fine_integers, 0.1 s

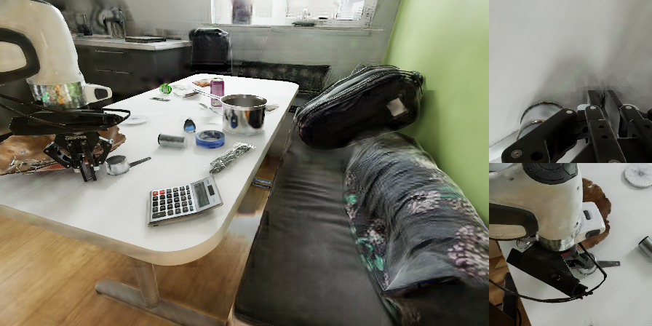R 387 69 13, 0 0 -100, -86 51 0, 15. Camera 262 -508 333, 67 55 -50, 66 -75 4
38684,6905,1288,-15557,27288,15,1488

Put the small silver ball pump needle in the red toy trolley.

38463,6828,1200,-15566,27342,21,1387
